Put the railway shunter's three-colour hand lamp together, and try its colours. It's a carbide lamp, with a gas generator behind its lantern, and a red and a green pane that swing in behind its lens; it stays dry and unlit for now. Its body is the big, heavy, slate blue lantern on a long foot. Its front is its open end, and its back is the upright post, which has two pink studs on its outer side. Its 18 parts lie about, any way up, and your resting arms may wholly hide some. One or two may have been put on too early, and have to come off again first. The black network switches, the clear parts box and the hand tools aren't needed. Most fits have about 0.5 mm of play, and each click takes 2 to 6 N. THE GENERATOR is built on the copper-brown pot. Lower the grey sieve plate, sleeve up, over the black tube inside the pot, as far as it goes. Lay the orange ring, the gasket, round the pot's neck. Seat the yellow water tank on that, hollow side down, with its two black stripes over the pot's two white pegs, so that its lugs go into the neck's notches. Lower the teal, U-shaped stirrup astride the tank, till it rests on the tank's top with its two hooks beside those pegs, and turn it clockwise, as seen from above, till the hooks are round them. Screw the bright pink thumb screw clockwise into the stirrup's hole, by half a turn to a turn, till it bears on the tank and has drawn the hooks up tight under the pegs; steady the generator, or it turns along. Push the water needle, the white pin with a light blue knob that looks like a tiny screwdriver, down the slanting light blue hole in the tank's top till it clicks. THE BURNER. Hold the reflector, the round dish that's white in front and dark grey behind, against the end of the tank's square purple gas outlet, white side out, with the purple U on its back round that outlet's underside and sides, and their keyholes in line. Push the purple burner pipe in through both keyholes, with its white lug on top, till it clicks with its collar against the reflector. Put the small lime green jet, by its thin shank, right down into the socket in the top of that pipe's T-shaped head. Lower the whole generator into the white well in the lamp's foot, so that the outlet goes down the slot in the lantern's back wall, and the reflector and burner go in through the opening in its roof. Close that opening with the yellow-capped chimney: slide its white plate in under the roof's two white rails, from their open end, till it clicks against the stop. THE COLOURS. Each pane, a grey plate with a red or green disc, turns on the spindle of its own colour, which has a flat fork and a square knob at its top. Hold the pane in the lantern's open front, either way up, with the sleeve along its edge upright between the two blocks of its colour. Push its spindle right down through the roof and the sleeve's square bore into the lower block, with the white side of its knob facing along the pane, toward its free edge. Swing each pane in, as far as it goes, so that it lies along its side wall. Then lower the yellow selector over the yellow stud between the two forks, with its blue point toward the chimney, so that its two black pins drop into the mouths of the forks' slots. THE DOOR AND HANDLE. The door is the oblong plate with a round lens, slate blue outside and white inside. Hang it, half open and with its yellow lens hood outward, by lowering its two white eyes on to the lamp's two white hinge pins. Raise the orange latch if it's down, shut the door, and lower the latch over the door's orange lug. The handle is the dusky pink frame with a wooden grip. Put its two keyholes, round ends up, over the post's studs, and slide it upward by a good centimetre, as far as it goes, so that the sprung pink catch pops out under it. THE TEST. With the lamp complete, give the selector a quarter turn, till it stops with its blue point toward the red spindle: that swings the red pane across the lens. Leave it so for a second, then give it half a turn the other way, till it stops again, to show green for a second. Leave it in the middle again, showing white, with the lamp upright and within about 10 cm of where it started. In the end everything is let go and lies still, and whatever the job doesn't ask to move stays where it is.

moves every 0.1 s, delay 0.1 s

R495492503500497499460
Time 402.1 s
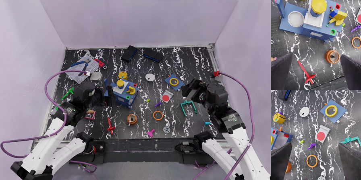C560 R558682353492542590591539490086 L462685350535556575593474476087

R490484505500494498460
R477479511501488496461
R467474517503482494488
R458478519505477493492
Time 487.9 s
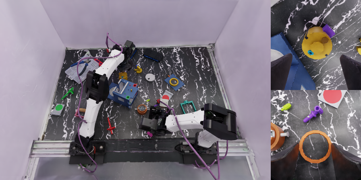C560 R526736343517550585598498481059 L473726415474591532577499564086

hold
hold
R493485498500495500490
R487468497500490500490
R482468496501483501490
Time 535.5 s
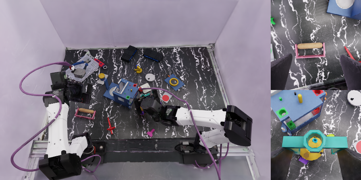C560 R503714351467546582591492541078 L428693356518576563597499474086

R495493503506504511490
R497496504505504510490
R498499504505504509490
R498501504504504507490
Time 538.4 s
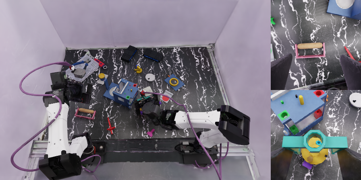C560 R502716352466538586592498538078 L428693356518576563597499474086

R498499500
R497498500
R497498500
R498498500
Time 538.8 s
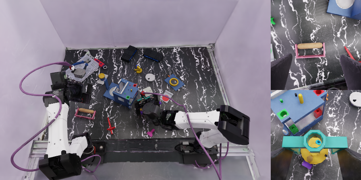C560 R502717352465538586592498538078 L428693356518576563597499474086

R499498500
R499499500
hold
hold
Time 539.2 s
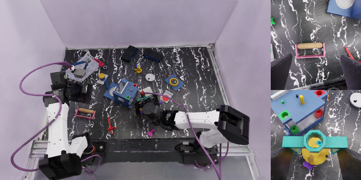C560 R501716352465537586592499538078 L428693356518576563597499474086

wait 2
R500502500
R500504500
R500506500
R500508500
R500508500
R500507500
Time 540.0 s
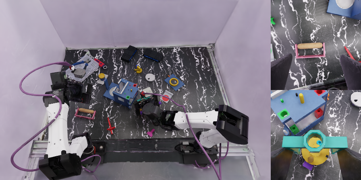C560 R501718352465538586592499538078 L428693356518576563597499474086

R500506500
R500505500
R500504500
R500504500
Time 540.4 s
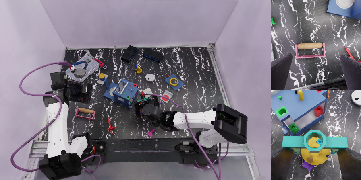C560 R501719352465538586592499538078 L428693356518576563597499474086

R500503500
R500503500
hold
hold
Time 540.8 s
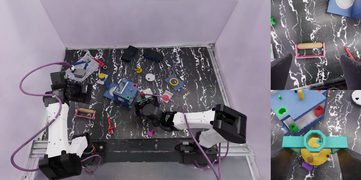C560 R501720352465537586592499538078 L428693356518576563597499474086

hold
R501502500
R501502500
hold
hold
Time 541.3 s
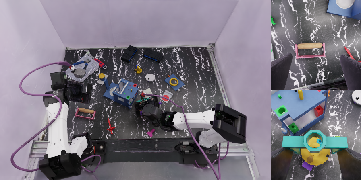C560 R501720352465537586592499538078 L428693356518576563597499474086

hold
R500505500
R500511500500500501490
R500515500
R499516500
R497512501
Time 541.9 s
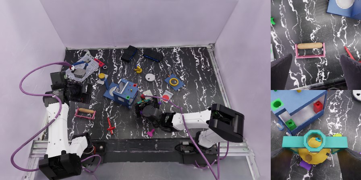C560 R502725351465538586592498538078 L428693356518576563597499474086

R497511502
R497510501
R497509501
R497506501
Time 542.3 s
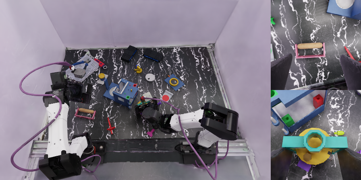C560 R502729351466539586592498538078 L428693356518576563597499474086

R497504502
R497502501
R498502501
R498503501
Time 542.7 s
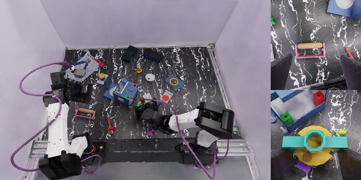C560 R502732351465538586592498538078 L428693356518576563597499474086

R499504501
R499505501
R499503501
hold
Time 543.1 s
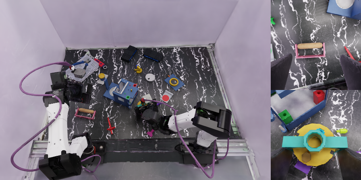C560 R502734352465538586592499538078 L428693356518576563597499474086

hold
hold
hold
R500500500500502500490
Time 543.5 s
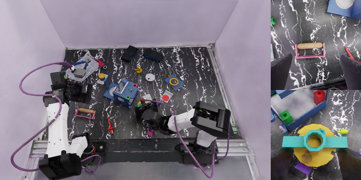C560 R501734352465537586592499538078 L428693356518576563597499474086

R500501500500504500490
R500501501501506499490
R500500501501508500490
R500501501500509499490
R501502500499510499490
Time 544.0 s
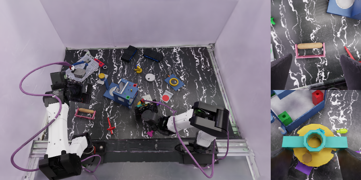C560 R501734352468536588594499535078 L428693356518576563597499474086

R501502500499511498490
R502502500499511498490
R503503500499512498490
R504502500498512498490
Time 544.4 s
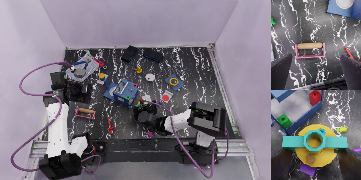C560 R501734352475536590596500527078 L428693356518576563597499474086

R505502500499512498490
R505503500499512497490
R505502500499512497490
R505502500499512497490
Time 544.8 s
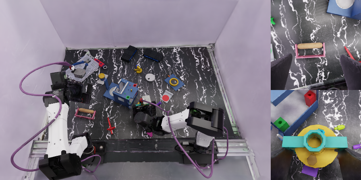C560 R501734353484536592598500517078 L428693356518576563597499474086

R505503499499511498490
R505503499499511498490
R504502499499512498490
R504502498499512498490
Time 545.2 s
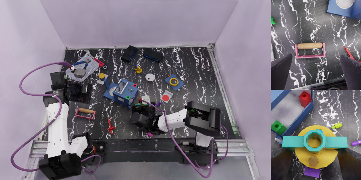C560 R501734353493536593600500508079 L428693356518576563597499474086

R504502498499511498490
R505503497499511498490
R505503497499511498490
R505502498499511498490
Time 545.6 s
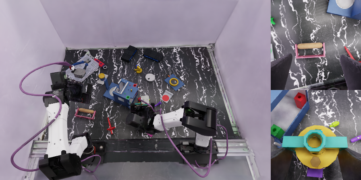C560 R501734354501536593600500499079 L428693356518576563597499474086

R505502498499511499490
R506502498499511499490
R506502498499508498490
R506502498499506499490
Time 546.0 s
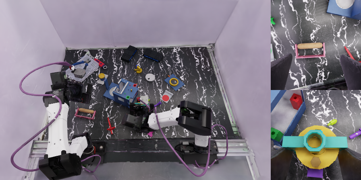C560 R501734354510537592599500489079 L428693356518576563597499474086

R506502498500504499490
R505502499500503498490
R505502499500502497490
R505502499500501497490
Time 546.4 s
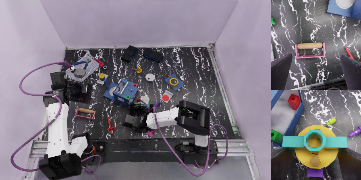C560 R501734353512537592599501486079 L428693356518576563597499474086

R505502499500501497490
R504502499
R504502499499500497490
R504502499499500497490
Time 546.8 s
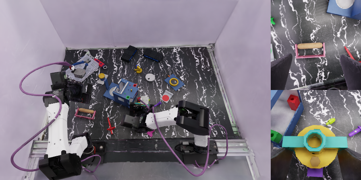C560 R501734353514537592599501485079 L428693356518576563597499474086

R504502499
R503502499
R502502499
R502501500
R502502500
R502502500
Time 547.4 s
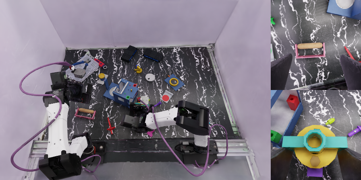C560 R501734353514537592599501485079 L428693356518576563597499474086

R502501500
R502501500
R502501500
R501501499
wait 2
R501501500499500499514
R501501500499500499508
R501501500500500499508
R498498500
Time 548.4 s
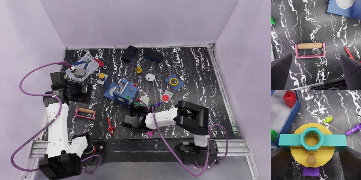C560 R503736353515538591599496485085 L428693356518576563597499474086

R496494502502500503500
R496494503502500503500
R496494503502500503500
R495484497502500504500
R494475492503501504500
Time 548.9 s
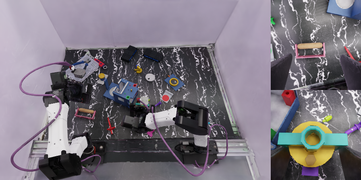C560 R503736352515538591599495486085 L428693356518576563597499474086

R494466488503501504500
R493457484503501505500
R495453484503501505500
R498453485503502504500
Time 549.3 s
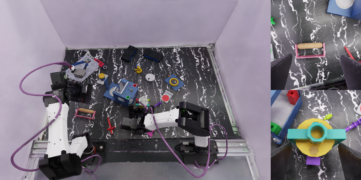C560 R502731349514539591599495487085 L428693356518576563597499474086

R500464490503502503500
R502475495504502503500
R503483499504502503500
R501484501504502503500
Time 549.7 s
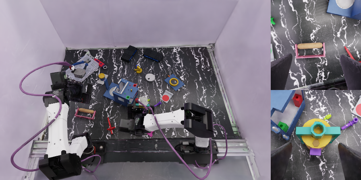C560 R501725345514540591599496486085 L428693356518576563597499474086

R499484501504501504500
R497484501504501504500
R496484501504501505500
R495487501503500504500
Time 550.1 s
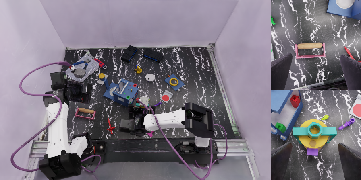C560 R502723345515539591599497485085 L428693356518576563597499474086

R497493501502500502500
R499498501
hold
R500502500
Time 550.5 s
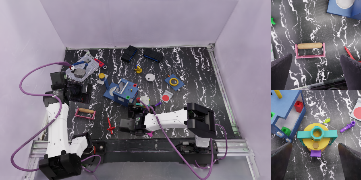C560 R501720346514537592599500485085 L428693356518576563597499474086

R500502500
R500502500
R500502500
R500502500
R500502500
R500502500
R501502500
R500490494496501501460
R499477488492503503460
R506478486485507505466
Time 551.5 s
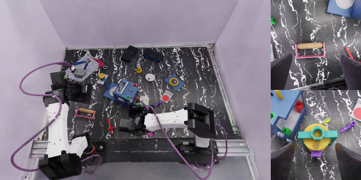C560 R500718346514537592599501484061 L428693356518576563597499474086

R517488484479510507494
R529505482474512506500
R534514481472513506500
R531517482471515508500
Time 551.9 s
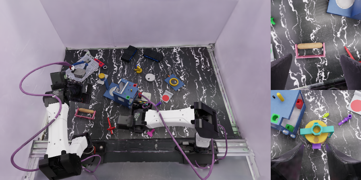C560 R501713341517550585598504478041 L428693356518576563597499474086

R528520480471515509500
R525523477470515509500
R524526474470515509500
R524528472470515509500
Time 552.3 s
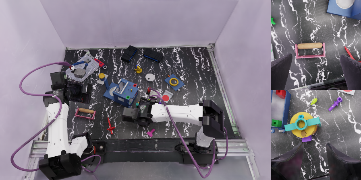C560 R507715338521569569593506465041 L428693356518576563597499474086

R522529471470515510500
R519527469470515511500
R515526469470515512500
R509524469471515514500
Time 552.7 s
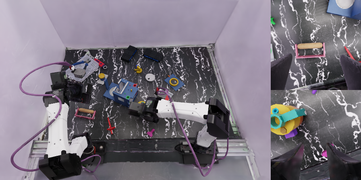C560 R513721332523585547588503452041 L428693356518576563597499474086

R506524468471514515500
R502523468472514516500
R499521469473513516500
R496516475478511514500
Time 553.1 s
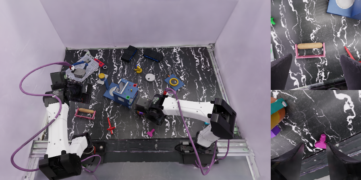C560 R516725326519594527582500442041 L428693356518576563597499474086

R495515479482509512500
R494514482485507510500
R496513484487506509500
R497512485488506508500
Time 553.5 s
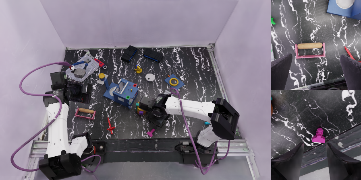C560 R516729321511599510577498436041 L428693356518576563597499474086

R497512486489506508500
R497511487489506508500
R497511487490506508500
R498508490491505506500
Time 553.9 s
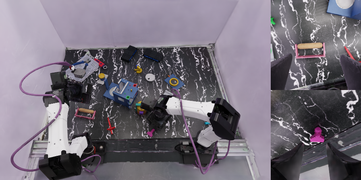C560 R515731319507600504575497434041 L428693356518576563597499474086

R498505490493504505500
R498503492494504504500
R499503492494503504500
R500503492494503503500
